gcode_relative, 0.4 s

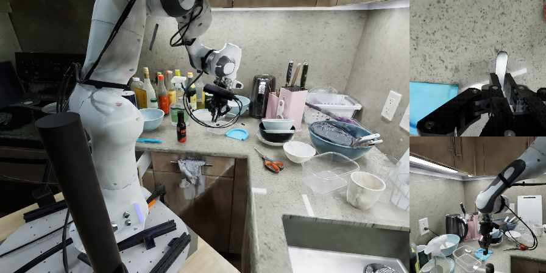R 563 131 106, -13 16 -98, -36 91 20, 12. Camera -192 -524 544, 64 61 -47, 69 -72 0

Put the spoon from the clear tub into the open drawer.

G91 G1 X-17.1 Y-7.2 Z1.9 A1.6 B-0.9 C1.1 S0.0
